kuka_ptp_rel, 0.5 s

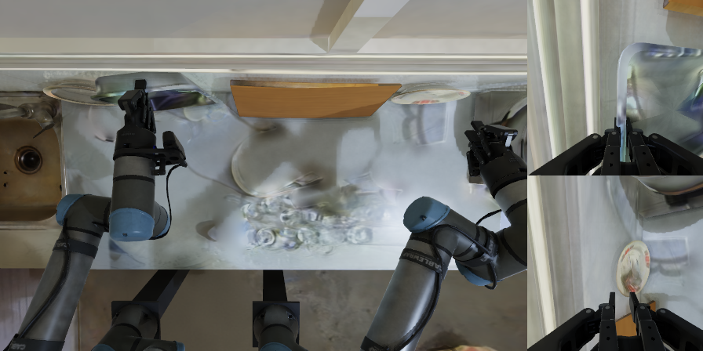R joints -121 -114 -84 -33 112 66, 648 -674 301, 68 0 -73, -73 0 -68, 24. L joints -97 -110 -104 9 101 85, 736 64 328, 90 5 -43, -43 -4 -90, 9. Camera 612 -198 1007, -10 0 -100, 0 -100 0

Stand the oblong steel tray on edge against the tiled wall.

R: GRIP(23.6)
L: PTP_REL {A1 0.12, A2 -0.13, A3 -0.05, A4 0.21, A5 -0.30, A6 0.26}
L: GRIP(0.4)
